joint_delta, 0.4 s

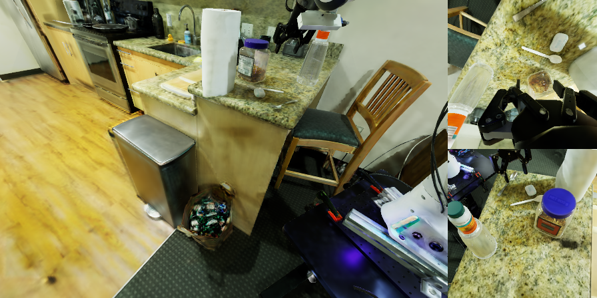R joints -45 -6 50 -123 -9 142 28, 622 43 168, 42 -13 -90, 28 96 -1, 75. Camera 33 632 319, 66 -38 -65, -46 -89 6

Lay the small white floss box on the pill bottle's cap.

R519572544506371490692499
